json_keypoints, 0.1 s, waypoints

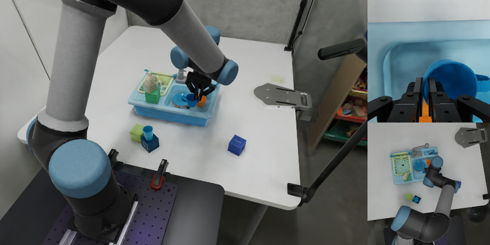R 563 -139 140, 0 10 -99, 0 99 10, 6. Camera -228 -294 792, 68 19 -71, 26 -96 0
{"arm": {"points": [562.5, -151.7, 259.2, 563.0, -152.0, 138.5, 563.1, -126.5, 141.1]}}

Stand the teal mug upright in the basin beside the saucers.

{"arm": {"points": [561.0, -152.8, 232.6, 561.6, -150.4, 112.2, 561.7, -130.5, 114.3]}}
